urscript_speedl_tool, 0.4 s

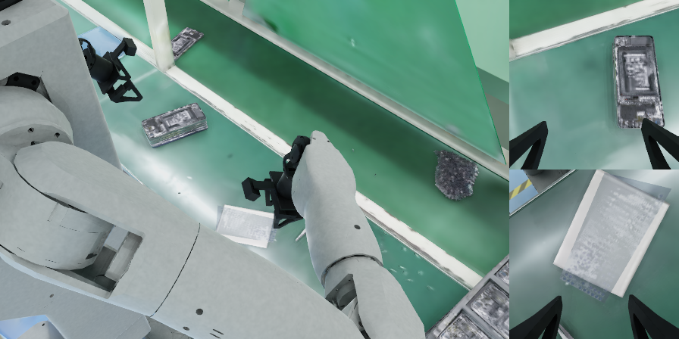R 46 941 613, -33 94 -8, -22 1 98, 60. L -320 867 960, 55 79 27, 45 0 -89, 89. Camera 997, 0 78 62, 100 0 0

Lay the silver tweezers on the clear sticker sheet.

speedl(in_tool([-0.099, -0.023, -0.029, 0.22, -0.12, -0.68]), a=5) # right
rq_move(157) # right
speedl(in_tool([0.000, 0.000, 0.000, 0.00, 0.00, 0.00]), a=5) # left
rq_move(1) # left
